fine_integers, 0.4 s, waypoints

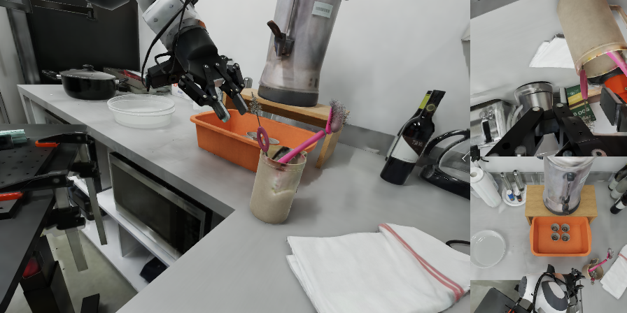R 489 -165 210, 38 -66 -65, 92 29 25, 41. Camera 318 -512 299, 43 80 -42, 90 -41 14
48875,-16480,21031,14653,17852,-3708,4058

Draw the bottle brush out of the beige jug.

50671,-17872,20987,14650,17189,-3309,4000
